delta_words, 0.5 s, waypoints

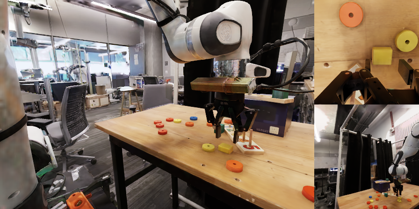R 197 189 423, 0 100 -1, -68 0 74, 44. Camera 231, -1 20 98, 100 3 0

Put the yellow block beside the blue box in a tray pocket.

R down 21 near 2 tipaway 0 open 1
